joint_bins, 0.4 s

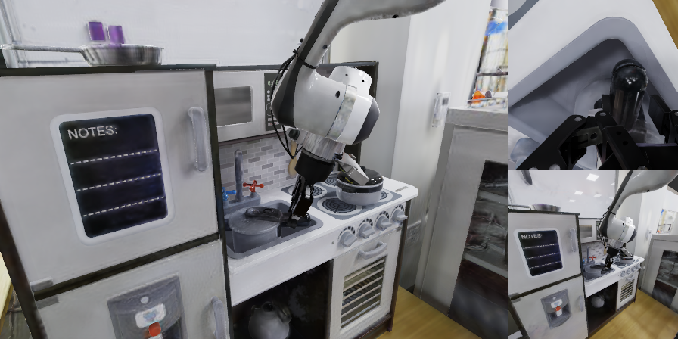R joints -10 34 2 -115 39 154 -94, 635 -66 25, 22 26 -94, -77 63 0, 42. Camera 160 331 353, 80 -50 -32, -54 -84 -4

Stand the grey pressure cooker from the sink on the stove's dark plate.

128 128 128 128 128 128 128 124
